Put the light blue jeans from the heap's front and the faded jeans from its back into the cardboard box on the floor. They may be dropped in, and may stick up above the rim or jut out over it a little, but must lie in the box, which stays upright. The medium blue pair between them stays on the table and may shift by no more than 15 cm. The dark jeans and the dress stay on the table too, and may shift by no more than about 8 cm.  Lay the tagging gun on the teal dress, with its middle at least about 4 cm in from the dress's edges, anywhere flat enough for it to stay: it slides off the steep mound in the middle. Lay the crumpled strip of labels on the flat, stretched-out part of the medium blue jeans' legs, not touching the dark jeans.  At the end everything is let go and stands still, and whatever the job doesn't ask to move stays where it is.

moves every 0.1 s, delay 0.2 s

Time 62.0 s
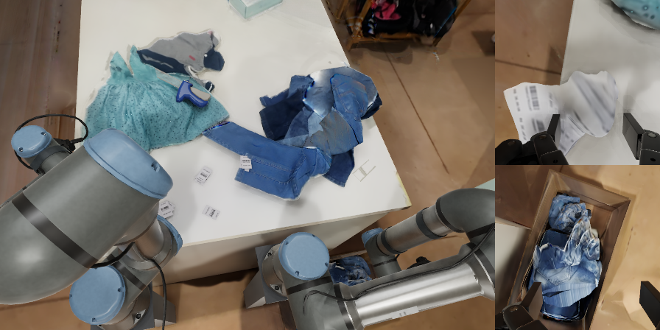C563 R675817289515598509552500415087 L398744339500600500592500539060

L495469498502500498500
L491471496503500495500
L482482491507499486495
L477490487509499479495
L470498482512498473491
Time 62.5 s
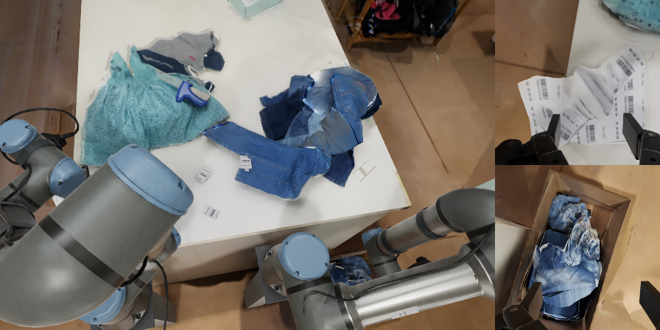C563 R675817289515598509552500415087 L396734338507600503592493539060

L468499481513498472495
L465500480514497471491
L465499480514498470495
L467499481512498472491
L469500483511498475500
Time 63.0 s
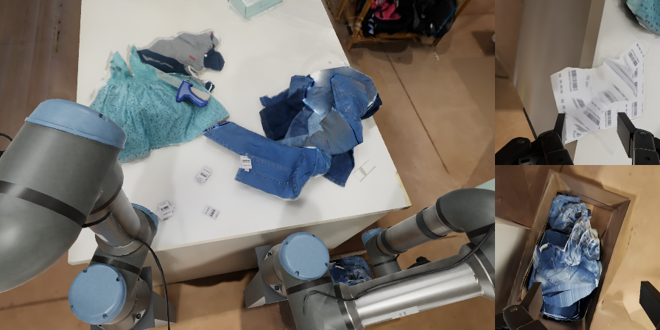C563 R675817289515598509552500415087 L382734329549584523577446535046

L478500487508498482495
L484500491506499487500
L493499495503500494500
L495500498
hold
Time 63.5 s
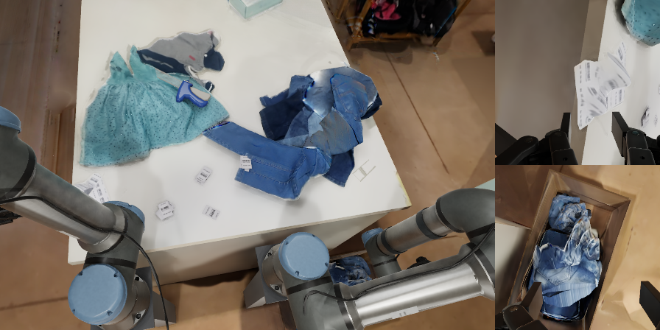C563 R675817289515598509552500415087 L373734324569564533558423528040

hold
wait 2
L502504501502499496500
L505508502504498491500
L511516503508497483500
L514520504511496479500
